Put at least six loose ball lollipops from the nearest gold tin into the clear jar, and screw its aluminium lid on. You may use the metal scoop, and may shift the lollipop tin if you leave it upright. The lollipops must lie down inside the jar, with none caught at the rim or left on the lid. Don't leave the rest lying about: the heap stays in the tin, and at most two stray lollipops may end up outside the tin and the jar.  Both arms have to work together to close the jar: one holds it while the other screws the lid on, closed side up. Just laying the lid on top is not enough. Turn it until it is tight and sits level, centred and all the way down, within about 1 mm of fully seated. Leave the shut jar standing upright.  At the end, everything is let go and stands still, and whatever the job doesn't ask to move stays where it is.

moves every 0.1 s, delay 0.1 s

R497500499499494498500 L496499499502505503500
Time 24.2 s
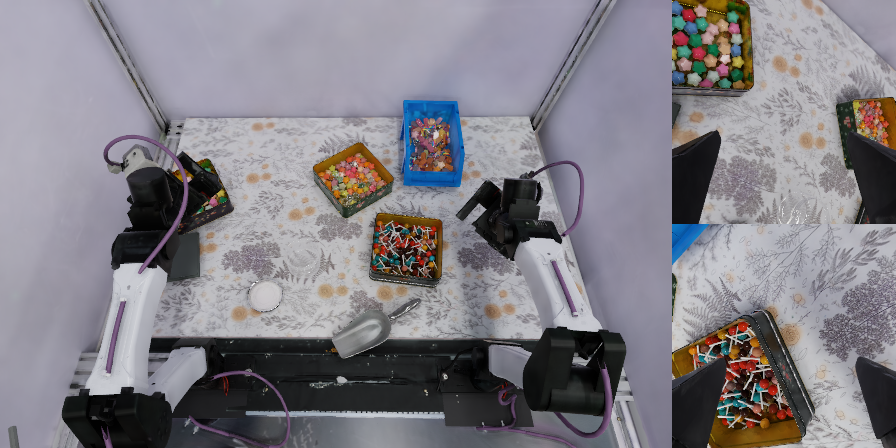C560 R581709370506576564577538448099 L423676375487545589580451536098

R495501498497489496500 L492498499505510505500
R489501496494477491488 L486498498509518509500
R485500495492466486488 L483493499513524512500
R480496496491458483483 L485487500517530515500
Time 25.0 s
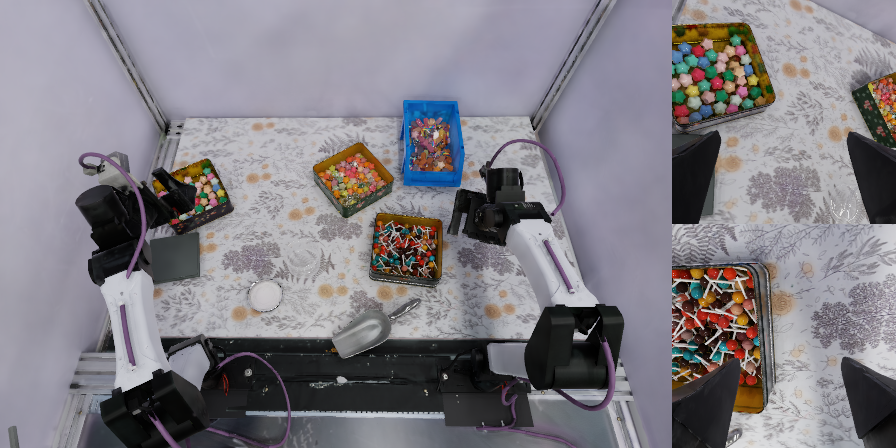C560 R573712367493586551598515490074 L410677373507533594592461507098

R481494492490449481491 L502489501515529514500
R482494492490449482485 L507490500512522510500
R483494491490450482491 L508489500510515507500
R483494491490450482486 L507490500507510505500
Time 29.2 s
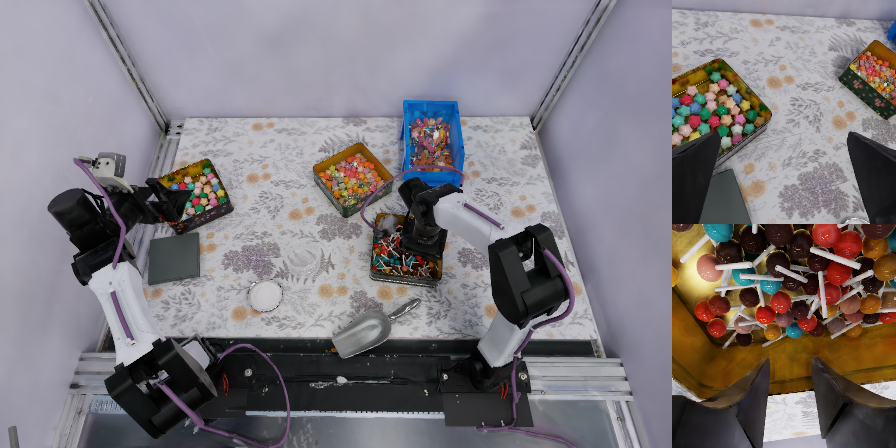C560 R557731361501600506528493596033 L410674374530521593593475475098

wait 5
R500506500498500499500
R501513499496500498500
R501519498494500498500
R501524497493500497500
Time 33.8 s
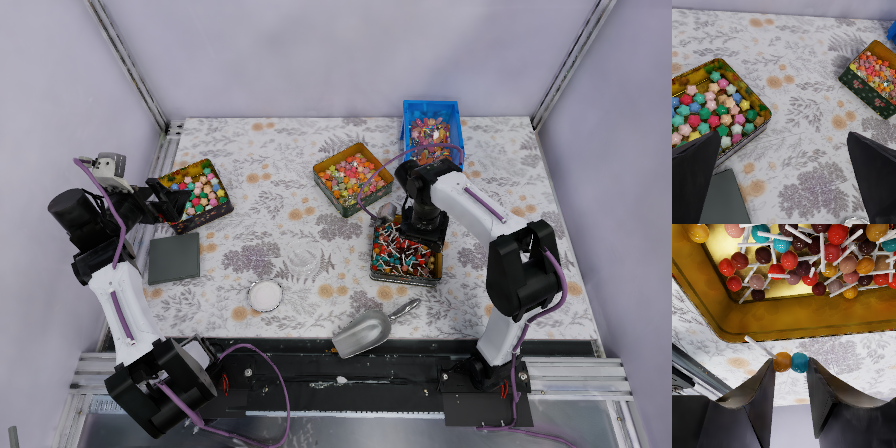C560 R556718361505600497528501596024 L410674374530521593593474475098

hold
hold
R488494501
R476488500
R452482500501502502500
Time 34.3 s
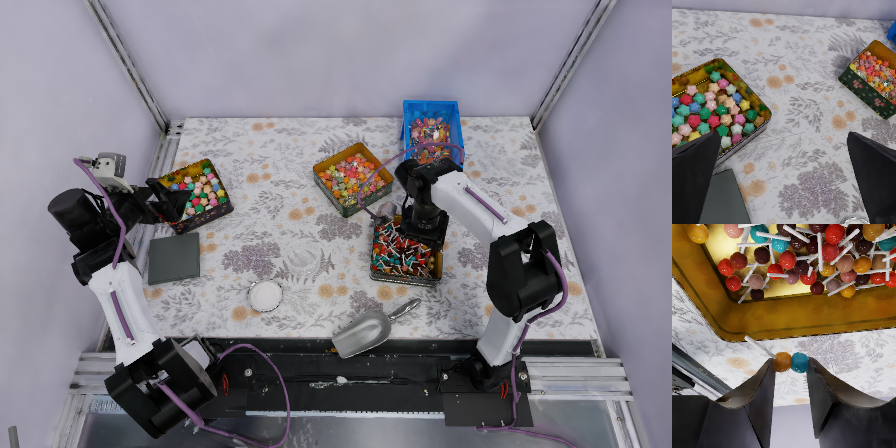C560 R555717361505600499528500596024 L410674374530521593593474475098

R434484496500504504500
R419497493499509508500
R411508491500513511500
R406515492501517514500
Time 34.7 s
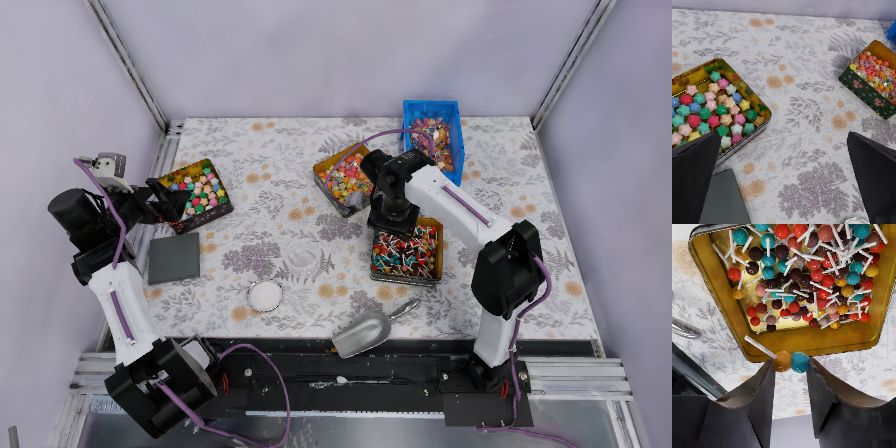C560 R533709362497600505528496596024 L410674374530521593593474475098

R400517496503519517500
R396516502506520520500
R396515506507520521500
R407514507507519519500
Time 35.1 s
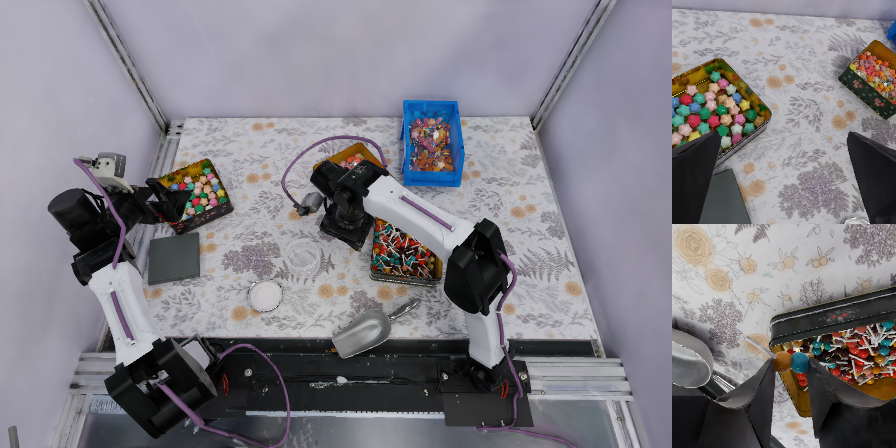C560 R501711358482598511542498591024 L410674374530521593593474475098

R417513509506517517500
R435512510505514514500
R449511511505512511500
R467510512504509507500
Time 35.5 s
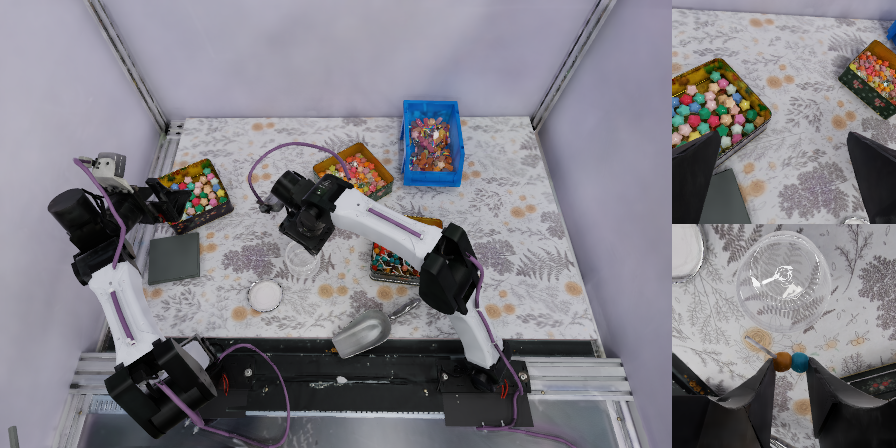C560 R482712357470594516550501586024 L410674374530521593593474475098

R480509513504507504500
R488509513504505502500
R492510512504503501500
R493511511504502500500
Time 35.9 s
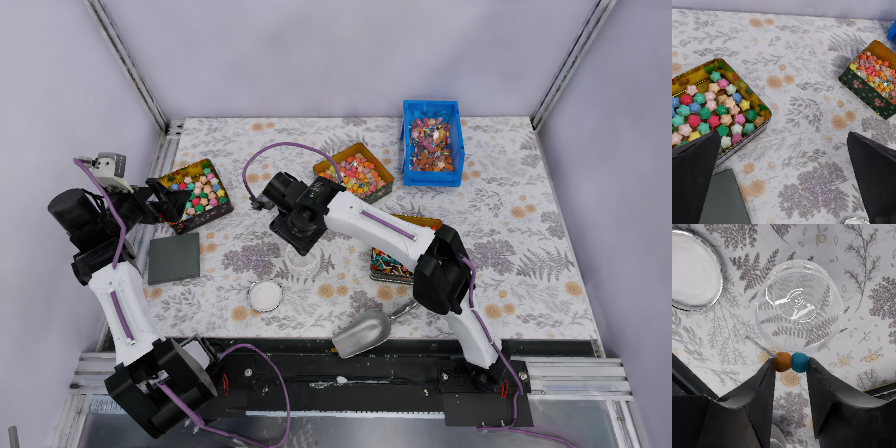C560 R477712357467593518555503584024 L410674374530521593593474475098

R493511511504502500500
R494511509503502500500
R497508507
R499504504
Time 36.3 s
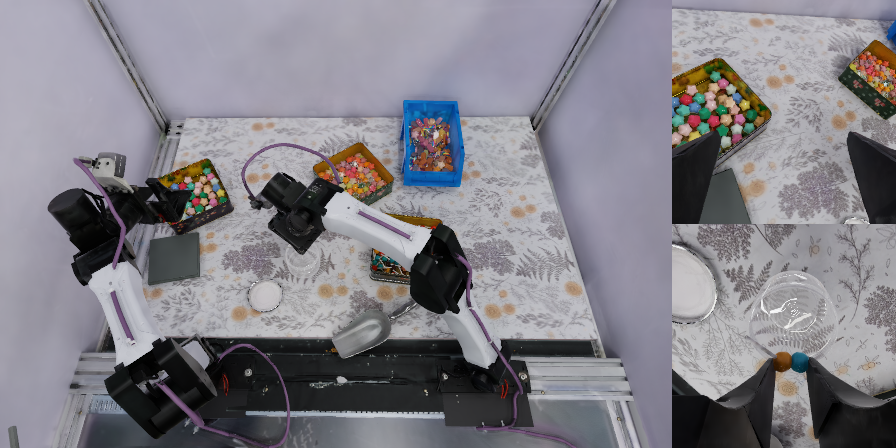C560 R475715360467592521556501583024 L410674374530521593593474475098

hold
hold
R502501498
R503501498
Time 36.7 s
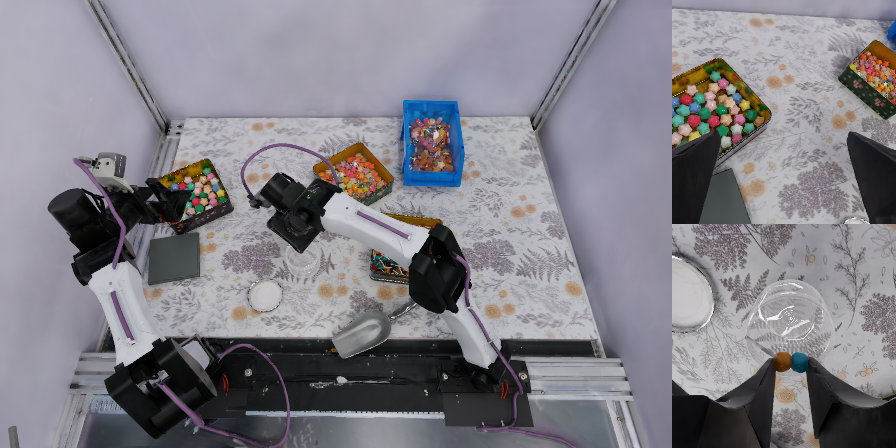C560 R475715361467592522556500583024 L410674374530521593593474475098

R503501498
R503501498
R502501497
R502501497
R502501498
R502501498
R502500498
R502500498
R500507499
R499513501499500499500
R499522501498500497500
R497528502497500496500
R497532502497500496500
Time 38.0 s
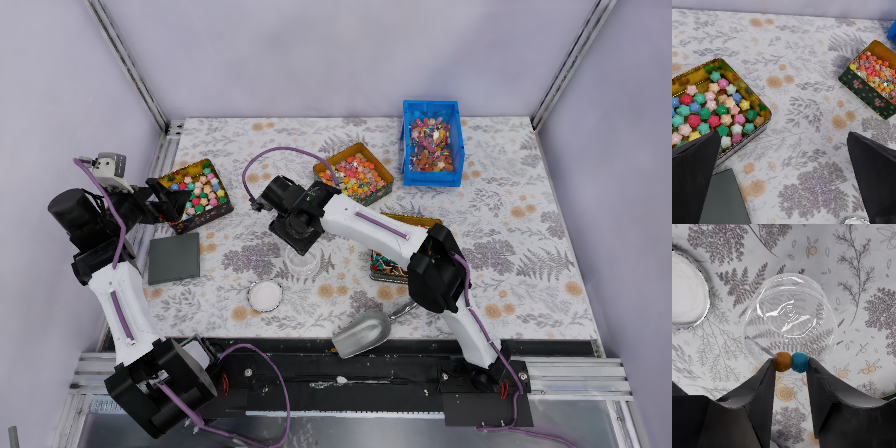C560 R476718360469593521556500583024 L410674374530521593593474475098

R497533502497500496500
R496521503
R495511504
R494505504500500501514
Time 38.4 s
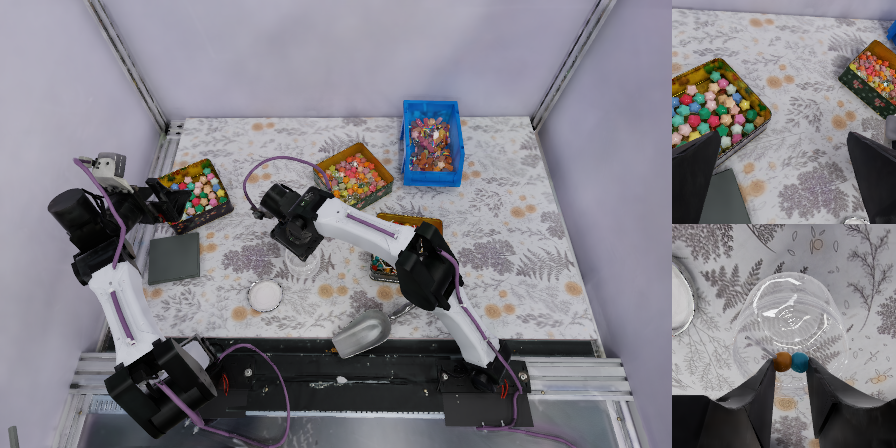C560 R477726359474595517557500582024 L410674374530521593593474475098

R494504504500500501509
R494504504500500501507
R494503504
R494501504
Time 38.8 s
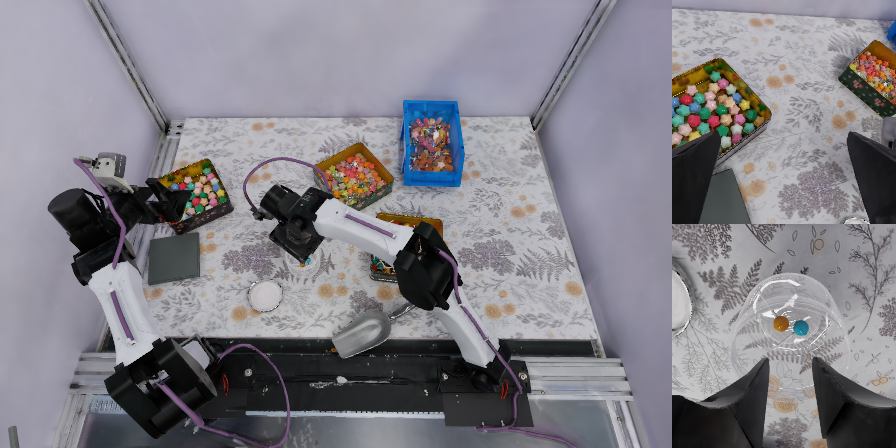C560 R477728359475595517557500582033 L410674374530521593593474475098

R494497504
R495494504502500503500
R496494503502500502500
R498496502
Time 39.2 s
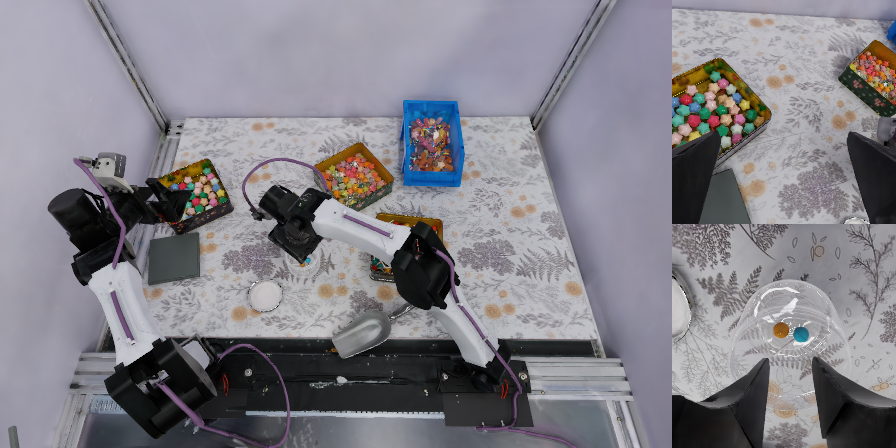C560 R475728360474595517557500582033 L410674374530521593593474475098

R499497501
R500497500
hold
hold
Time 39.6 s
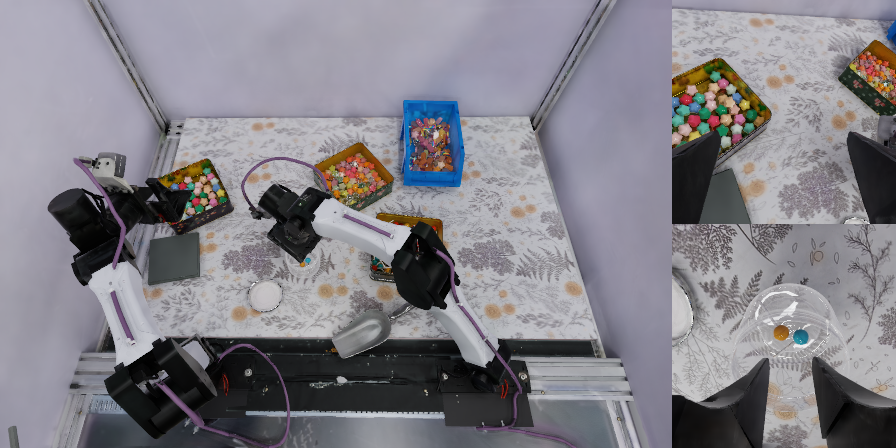C560 R475727360473595518557500582033 L410674374530521593593474475098

R500486500502500503500
R499474500503500505500
R500460501505499508500
R502446500507499510500
R513447501507496509500
R524456502506493505500
R551477503503486498500
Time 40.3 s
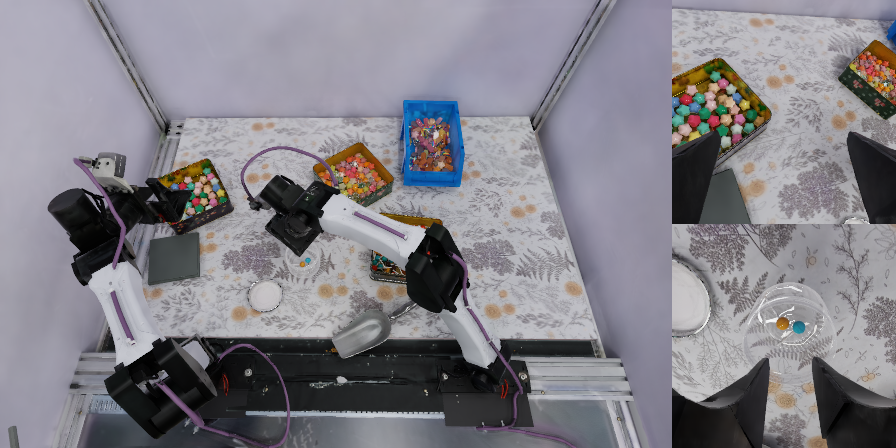C560 R475715361466591523556500583033 L410674374530521593593474475098

R571495505501479491500
R594505504500472486494
R604502504501467484494
R610500500501462484491
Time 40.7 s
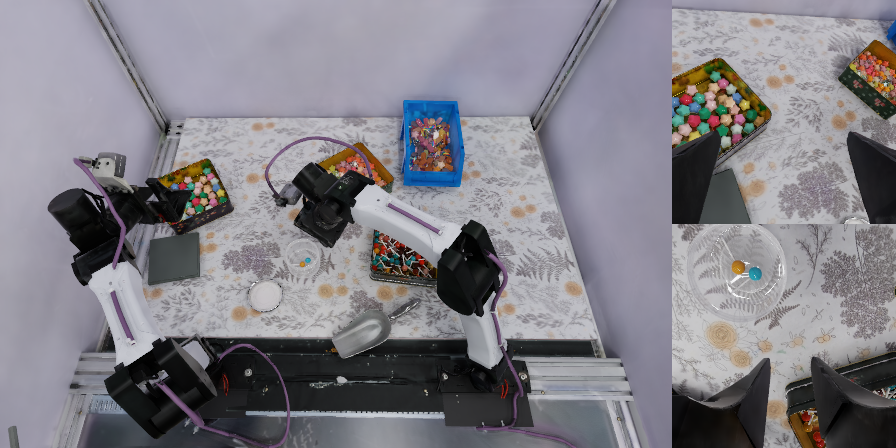C560 R495712364469593520543495590030 L410674374530521593593474475098

R611498497500460483495
R607501495499459483494
R602505493497460483500
R587508490496463484500
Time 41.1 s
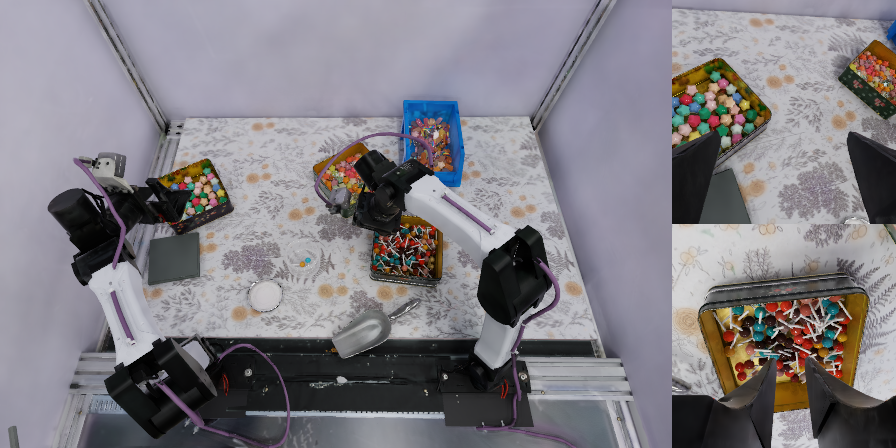C560 R531710369479597516510486598021 L410674374530521593593474475098

R575509488495466486500
R555515486495472489500
R542522485495478491500
R527530485495484494500
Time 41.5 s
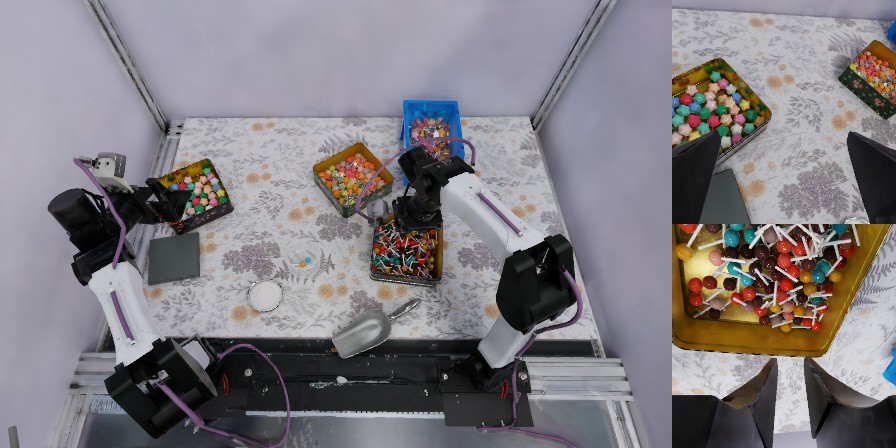C560 R549712369485598511488487598021 L410674374530521593593474475098

R516534488496489496500
R508525492498493497500
R505515494499496498500
R505508495
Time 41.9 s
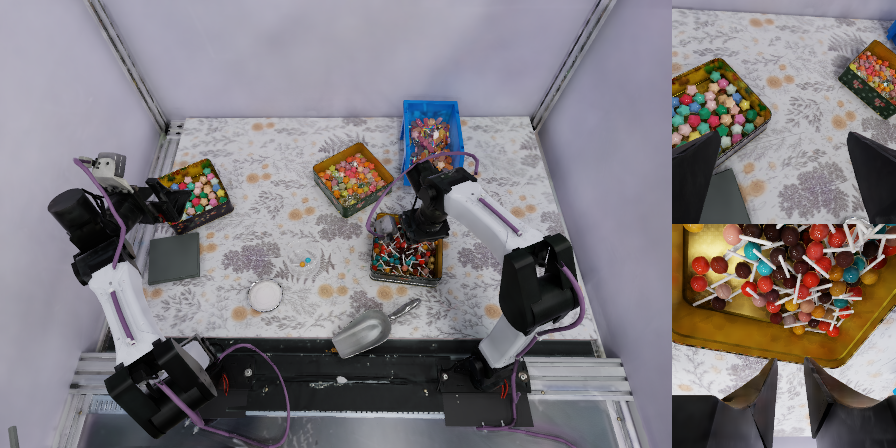C560 R553719367488599508478489597021 L410674374530521593593474475098

R506508493498498498500
R506508490497499498500
R507508489496499498500
R507506489496499498500
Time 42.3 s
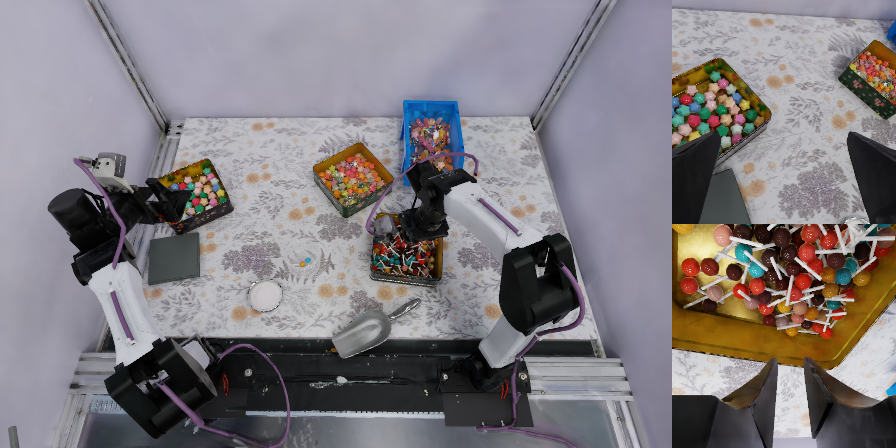C560 R553720367488599508477489597021 L410674374530521593593474475098

R505502493
R504500495
R503500496
R502499497
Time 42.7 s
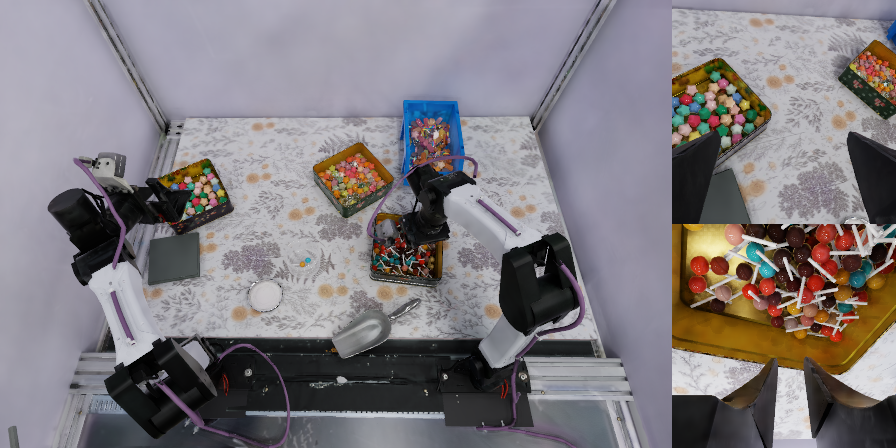C560 R554721367488599507476490597021 L410674374530521593593474475098

R501499497
R501500498
hold
hold
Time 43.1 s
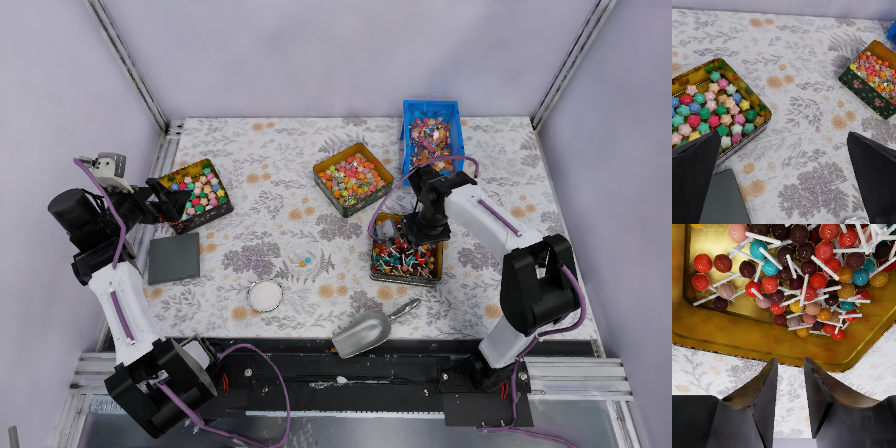C560 R554721366489599506476491597021 L410674374530521593593474475098

hold
hold
R500510499
R501521499
R501528499
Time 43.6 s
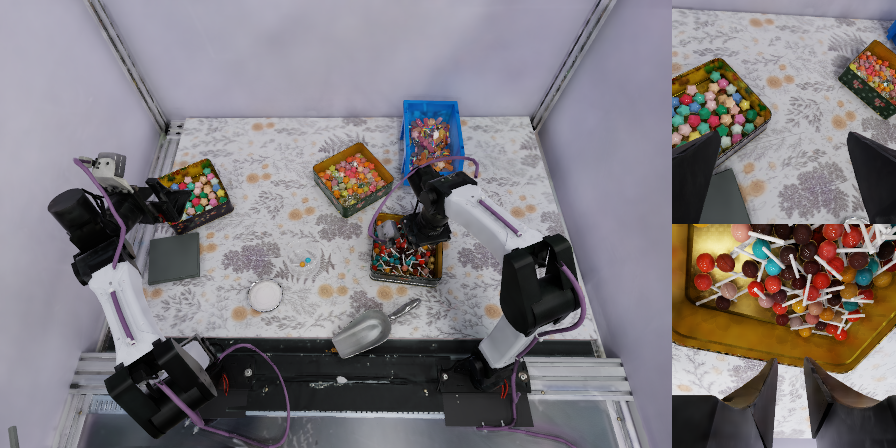C560 R554722365489599505476493597021 L410674374530521593593474475098

R499529503
R496519509504501502500
R495512511504501502500
R495506511503501502500
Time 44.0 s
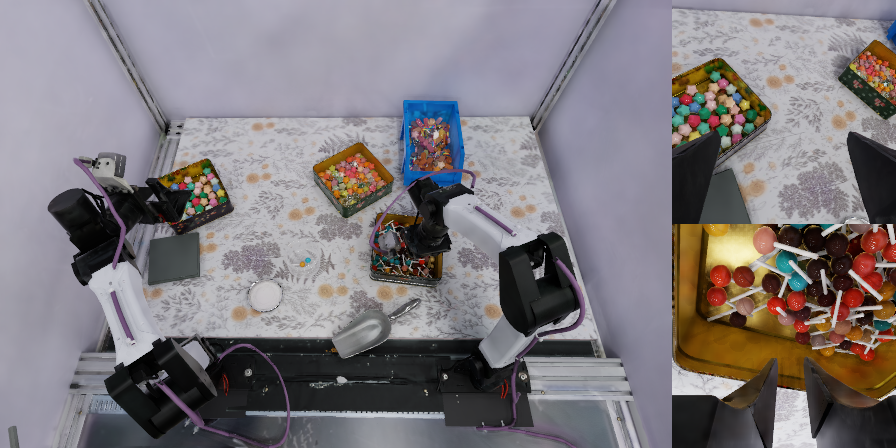C560 R555729362490599504476494597021 L410674374530521593593474475098

R496505509
R497505507
R497505506
R497505505
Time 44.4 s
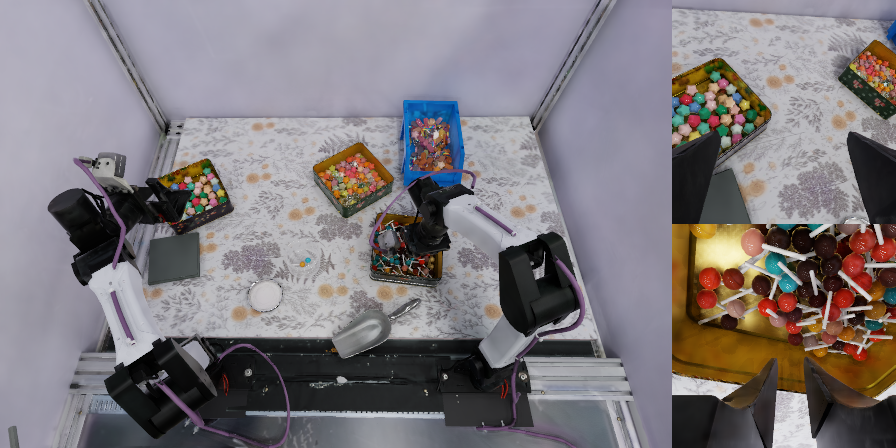C560 R555729364489599506476492597021 L410674374530521593593474475098

R498504504
R498502502
R499500501
R499499501
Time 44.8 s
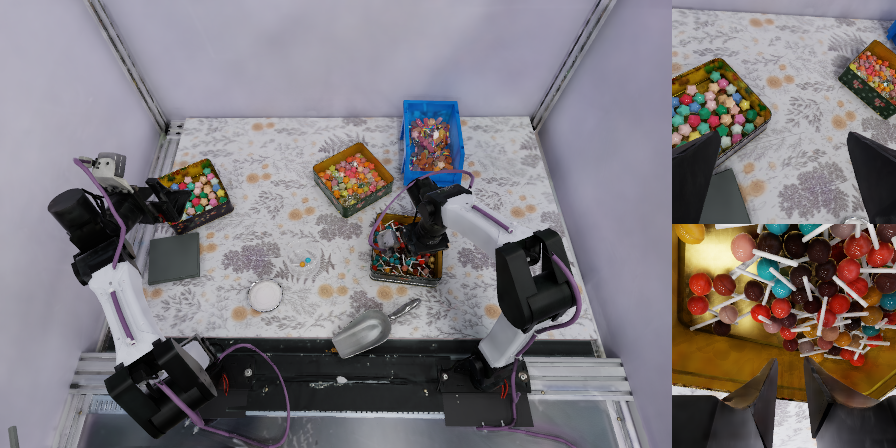C560 R555730365489599506476492597021 L410674374530521593593474475098

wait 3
R498499500
hold
hold
R498499500
hold
R498506500498499499500
R498513500496499498500
R499519500495499497500
R499519500495500498500
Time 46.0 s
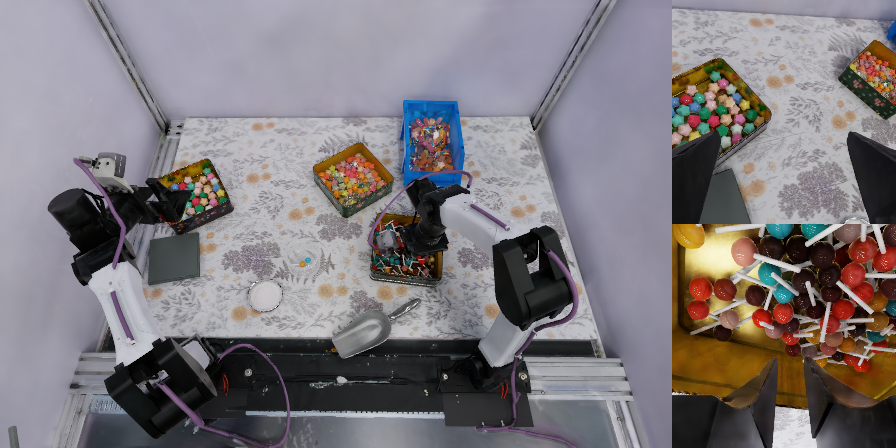C560 R555734364491600501477497597021 L410674374530521593593474475098

R498516501496499498500
R498514502497499498500
R498510501
R498505502
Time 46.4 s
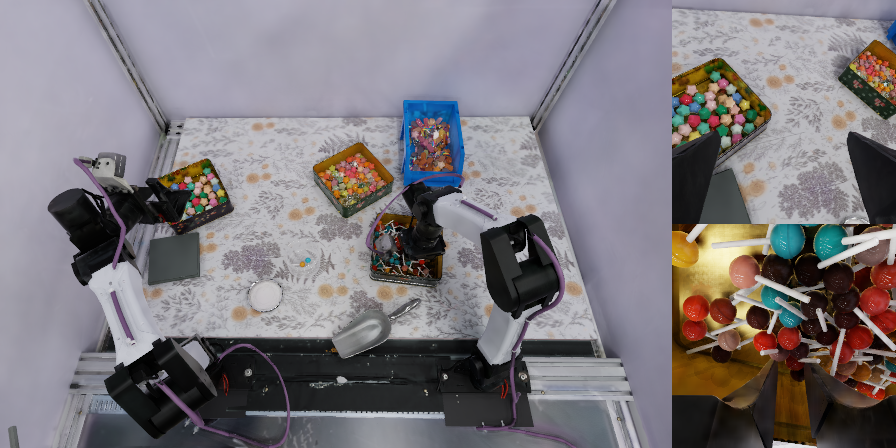C560 R555738364493600497477501597021 L410674374530521593593474475098

R497504500
R497504500
R497504500499499500494
R497504500499499500494
R498504500499499500489
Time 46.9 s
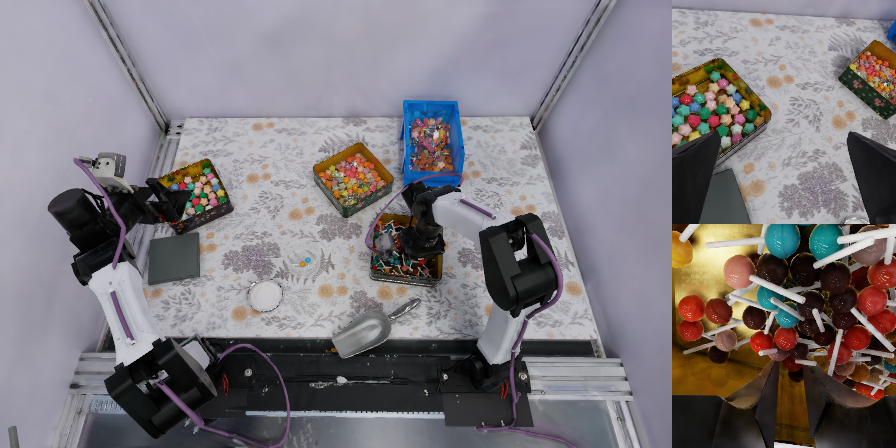C560 R555738365493600497477501597015 L410674374530521593593474475098

R499504498499499500491
R500504497499499500492
R500503497499500500493
R500503497499500500495
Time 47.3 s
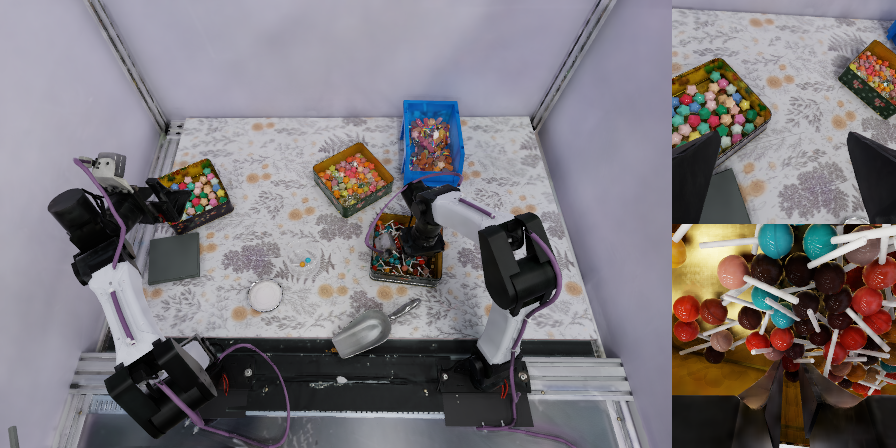C560 R555739365493600497477501597013 L410674374530521593593474475098

R500504497499500500495
R499496498501500501504
R499489499503500502500
R499478500505500503500
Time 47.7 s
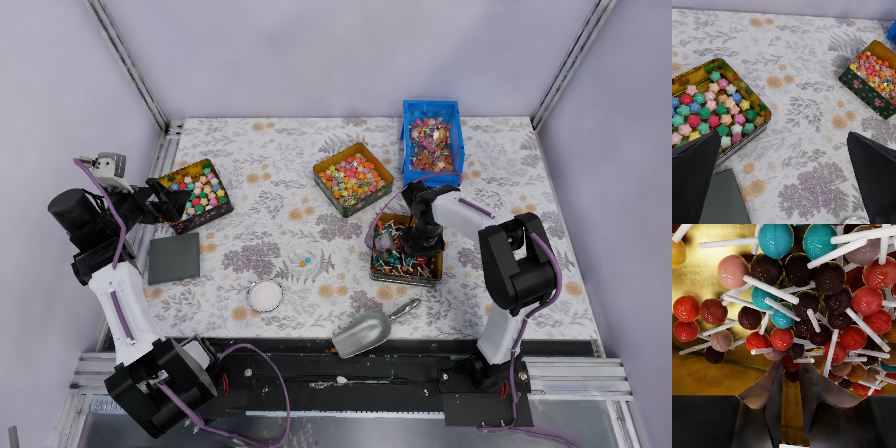C560 R555739365493600497477501597013 L410674374530521593593474475098

R498467501507500504500
R498451501506499503500
R499438502505500502500
R501437499500500499500
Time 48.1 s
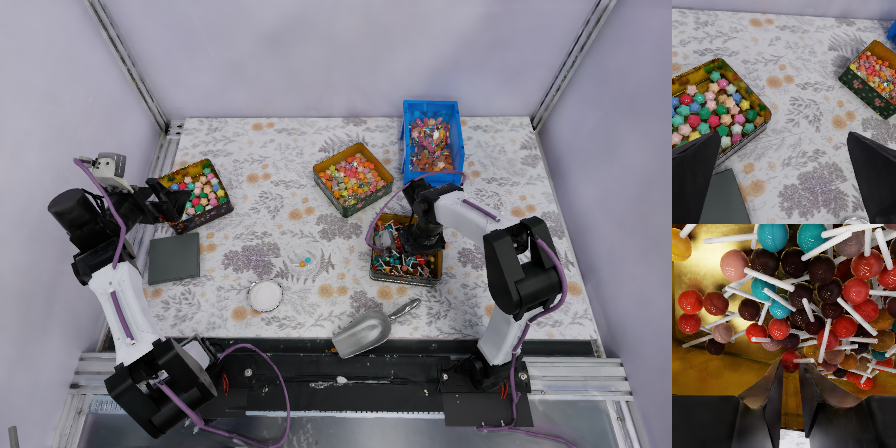C560 R554732366490600500477497597013 L410674374530521593593474475098

R503442495496500497500
R506459489494500497500
R508474485494500497500
R508486485495500497500
